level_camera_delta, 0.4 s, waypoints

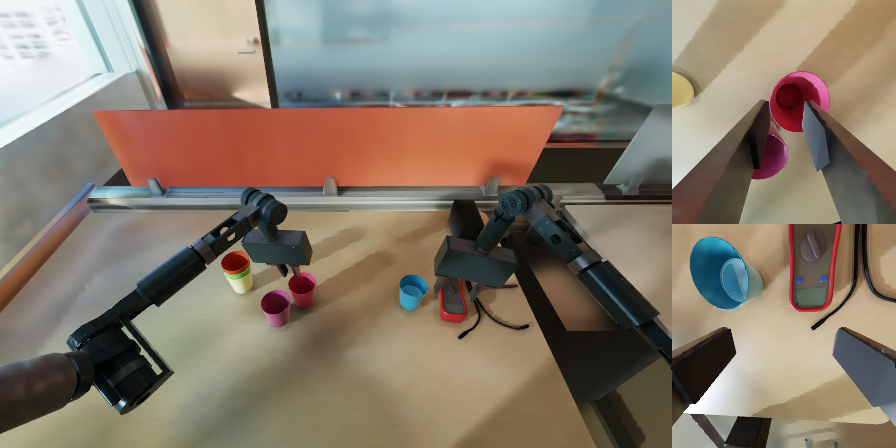R 286 653 473, -13 99 3, 97 13 -18, 80. L -130 675 555, 16 98 13, 97 -13 -19, 28. Base. Camera 809, -1 67 74, 100 1 0

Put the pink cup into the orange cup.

L494522508501500500501 B500500500
